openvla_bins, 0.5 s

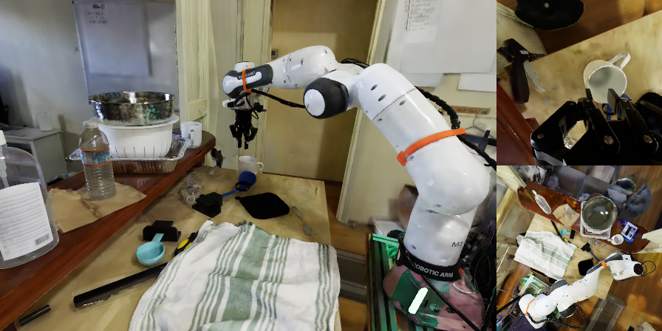R -22 -88 1175, -2 93 36, 84 21 -51, 32. Camera 507, 5 -93 -37

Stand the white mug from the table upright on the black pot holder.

128 129 128 129 128 129 94
